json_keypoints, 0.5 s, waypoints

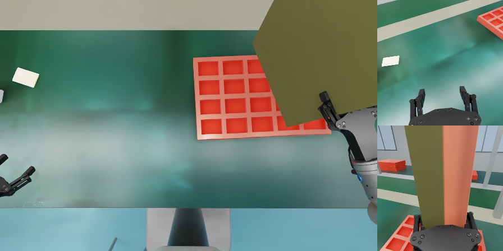R 410 -306 328, 94 34 0, 34 -94 4, 60. L 251 436 198, 74 -30 -60, -38 -93 0, 72. Camera 293 -3 735, 11 0 -99, 1 -100 0
{"right": {"points": [296.6, -346.1, 328.1, 396.2, -268.2, 326.1, 423.0, -343.3, 329.1]}, "left": {"points": [161.8, 471.9, 269.3, 233.5, 392.9, 197.5, 268.4, 478.5, 197.6]}}

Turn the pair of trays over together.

{"right": {"points": [269.2, -352.4, 318.2, 378.1, -298.8, 310.6, 388.9, -332.8, 326.2]}}
